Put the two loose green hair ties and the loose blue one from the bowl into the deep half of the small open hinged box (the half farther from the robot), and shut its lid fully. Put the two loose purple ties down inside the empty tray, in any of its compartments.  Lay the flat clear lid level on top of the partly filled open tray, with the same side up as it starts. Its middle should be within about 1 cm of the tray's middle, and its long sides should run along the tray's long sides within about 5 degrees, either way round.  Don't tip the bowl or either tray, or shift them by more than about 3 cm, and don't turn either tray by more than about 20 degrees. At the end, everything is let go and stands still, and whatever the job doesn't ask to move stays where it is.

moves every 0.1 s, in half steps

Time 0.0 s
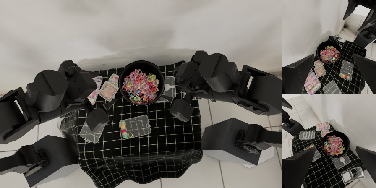C574 R525643299434568532543499590087 L482635291564561546557502418087

R494510503496506498460 L498510498498502502460
R486520503490512497460 L494520501499502506460
R484522503488516497460 L492524501499502508460
R484520505488518497478 L492522499497502508462
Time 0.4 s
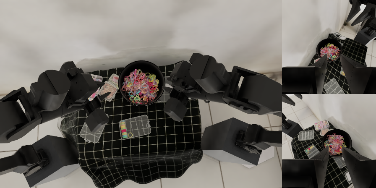C574 R523647299438571533550504587028 L481639291562564544555504417023

R484522505488516495500 L492522499497502508484
R485520507488516495500 L492522499497502508494
R484520505488516495500 L492524499499502508505
R486520505488516497500 L492524499499502508500
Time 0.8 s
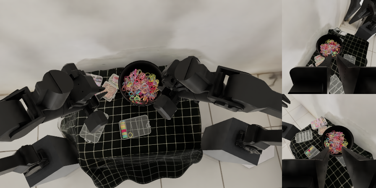C574 R520651300444576533559509580026 L480643291559569542554505416010

R484522505488516497500 L492524499497502508500
R484522505490516495500 L494520499497502506500
R484522503490516495500 L494524499497502508500
R484520503488516497500 L492524499499504508500
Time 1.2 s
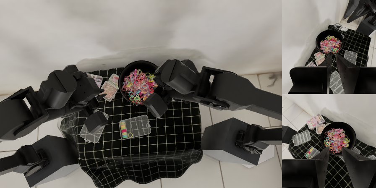C574 R517656301451581533568512572026 L478647290556572540552506415010

R484522505488518497500 L492524499497504508500
R484520505490516497500 L492522499497502508500
R484520505490516497500 L494520497499502506500
R484520505488516497500 L492524499499502508500
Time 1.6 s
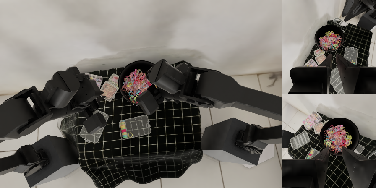C574 R514661301457585532576515563026 L477652290554576537550507414010

R484520505488516495500 L492524499497502508500
R484522503488516495500 L492522499497502508500
R484520505488516497500 L492524499497504508500
R484522505488516497500 L492524499499502508500
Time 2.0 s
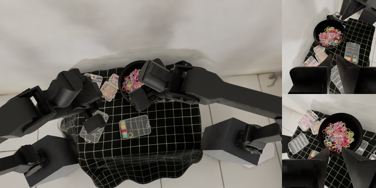C574 R512666302464589529583517553026 L475656290550579535547509412010

R484520503488516497500 L492522499499502506500
R484520503488516497500 L494522497497502506500
R484522505488516495500 L492522501497502508500
R484520505490516495500 L494524499497504508500
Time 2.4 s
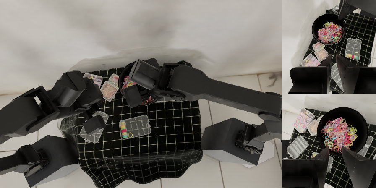C574 R509671303470592525589518541026 L474661289547582533546509411010

R484520503490516497500 L492522499499502508500
R484520503488516497500 L492524499497502508500
R484520503488516497500 L492524499497502508500
R484520505488516495500 L492522499497502508500
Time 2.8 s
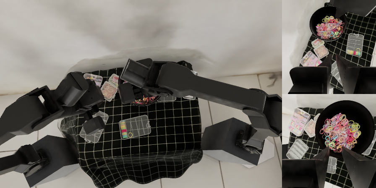C574 R506675303476595521594517530026 L472665289543585530543510411010

R484522503488516495500 L492524497497502508500
R484522505488516497500 L492522499499502506500
R484522505488516497500 L492524499499504508500
R484520503488516497500 L492522499499502508500
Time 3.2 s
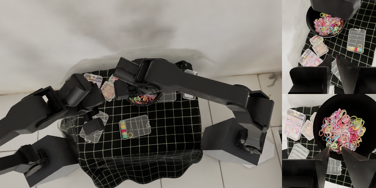C574 R503680304481597516597516518026 L471669288539588528541511409010

R484520503490516495500 L492522499497502508500
R484520503490516495500 L492522499497502506500
R490512503494510499500 L496514500
R490510503494510499500 L494514499499502506500
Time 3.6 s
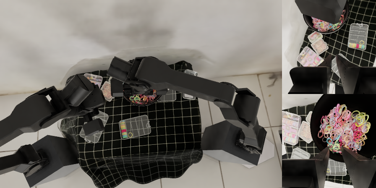C574 R501684304485598512599514508026 L470673288536590526539511409010

R490512505492512499500 L494514501
R488510503492510499500 L494514501498500504500
R490510501492510499500 L494514499498500504500
R490510503494510499500 L496512498499502506500
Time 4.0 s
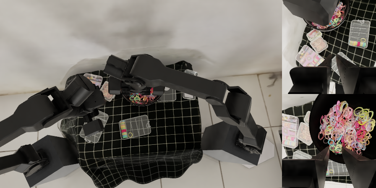C574 R499686305488599507599512500026 L469676288533591525538511408010

R490512501494510499500 L496512498499502506500
R492508505494508499500 L498510500
R492506503494506499500 L498510500498502502500
R494506503494508499500 L496512500498502504500
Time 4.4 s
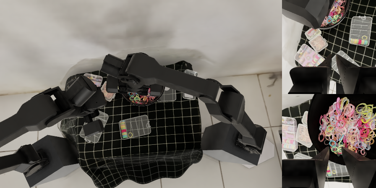C574 R498689305490599504599510494026 L468678288531592524536512408010

R494508501496506498500 L496510500
R494506501496506498500 L496508498500500504500
R494504503496506498500 L496508500
R494506503496506498500 L498508500498500502500
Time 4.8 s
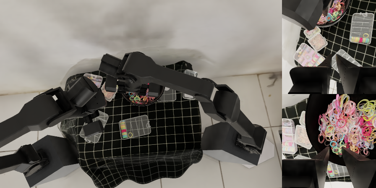C574 R497690305492600501599508490026 L468680287529593523535512407010

R496506500 L496508500498500502500
R496506500 L496510498498502504500
R496508500 L496510498
R494508499 L496510500
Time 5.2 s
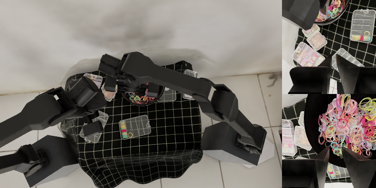C574 R496692305492600501599508489026 L467681287528593522534512407010

R496506500 L496508500498500502500
R496506502 L498508500498500504500
R496504502 L498508500
hold
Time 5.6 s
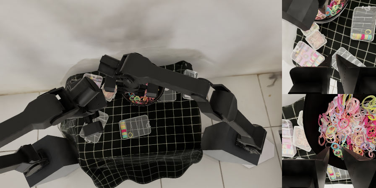C574 R496693305492600501599508489026 L467683287526594521534512407010

hold
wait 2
R500504500
R500510502
R500514500
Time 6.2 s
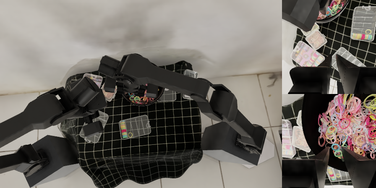C574 R496694305492600501599508489026 L467683287526594521534512407010

R500512498
R500512500
R500514500
R500510500
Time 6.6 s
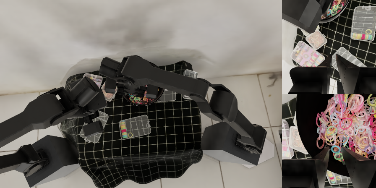C574 R496697305492600501599508488026 L467683287526594522534512407010

R500506500
hold
hold
hold
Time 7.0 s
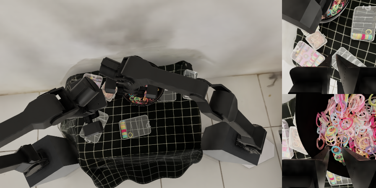C574 R495697305492600501599508488026 L467683287526594522534512407010

R502500500500500502483
R502502500500500500483
R500500502500502500492
R500500500500500500493
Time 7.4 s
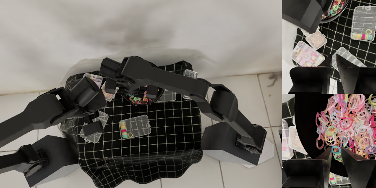C574 R496697305492600501599508488016 L467683287526594522534512407010

R500500498500500500493
R500500500500500500494
R502476500
R506454499
